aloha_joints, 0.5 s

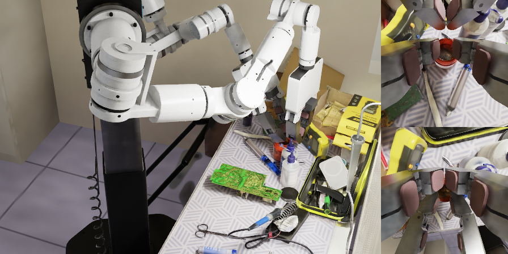R joints 165 -108 37 48 49 -107 -83, 565 -115 89, 1 1 -100, -71 -70 -1, 13. L joints -112 -104 157 -102 -1 91 -27, 533 -82 81, 40 -41 -82, -71 -70 0, 35. Torso joints 362. Base. Camera 4 -1627 1310, 11 80 -60, 99 -14 0
[-1.955, -1.816, 2.732, -1.783, -0.018, 1.589, -0.474, 0.34, 2.878, -1.878, 0.647, 0.834, 0.863, -1.868, -1.448, 0.13, 0.362, 0.000, 0.000, 0.000]

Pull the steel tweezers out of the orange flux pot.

[-1.954, -1.816, 2.731, -1.783, -0.018, 1.589, -0.474, 0.34, 2.888, -1.954, 0.857, 0.786, 0.664, -1.956, -1.897, 0.33, 0.362, 0.000, 0.000, 0.000]
